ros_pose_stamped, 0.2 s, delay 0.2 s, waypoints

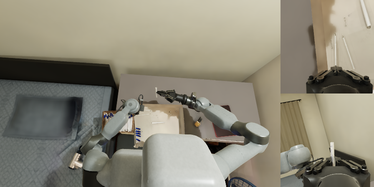R 466 -63 303, 21 97 7, 95 -19 -24, 9. L 416 55 43, 22 -20 -96, -97 9 -24, 1. Camera 68 44 1289, 36 1 -93, 4 -100 1
right_pose: {position: {x: 0.4662, y: -0.0631, z: 0.3030}, orientation: {x: -0.579, y: -0.360, z: -0.509, w: 0.526}}
right_gripper: {position: 0.0088}
left_pose: {position: {x: 0.4161, y: 0.0552, z: 0.0430}, orientation: {x: -0.658, y: 0.738, z: -0.147, w: 0.015}}
left_gripper: {position: 0.0013}

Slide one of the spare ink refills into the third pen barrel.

right_pose: {position: {x: 0.4662, y: -0.0630, z: 0.3031}, orientation: {x: -0.581, y: -0.365, z: -0.505, w: 0.524}}
right_gripper: {position: 0.0000}
left_pose: {position: {x: 0.4300, y: 0.0541, z: 0.1166}, orientation: {x: -0.565, y: 0.791, z: -0.218, w: 0.086}}
left_gripper: {position: 0.0000}
